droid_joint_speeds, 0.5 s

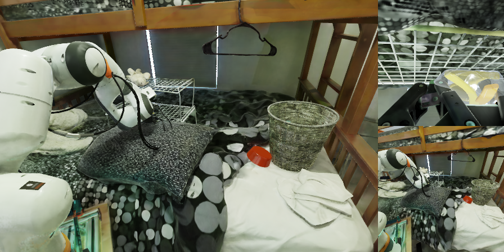R joints 62 40 -11 -102 -30 193 36, 435 690 212, 40 63 -67, -81 58 6, 44. Camera 241 -357 669, 33 81 -48, 91 -41 -6

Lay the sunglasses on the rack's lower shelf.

[0.00, 0.00, 0.00, 0.01, -0.02, 0.00, 0.01, 0.94]
